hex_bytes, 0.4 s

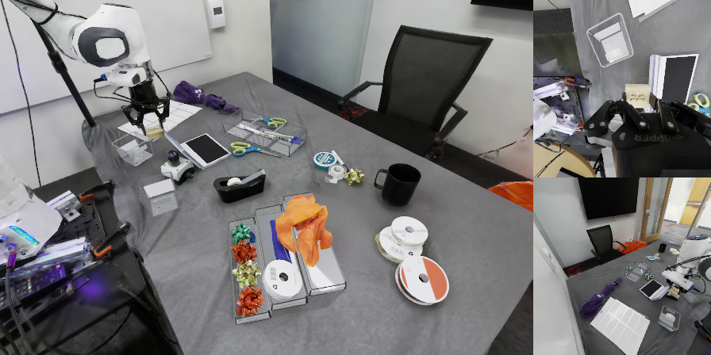R -394 449 757, -6 100 -5, 83 8 56, 52. Camera 603, -3 67 75, 100 5 0

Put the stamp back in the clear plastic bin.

5BB76281581A8048A0DC8
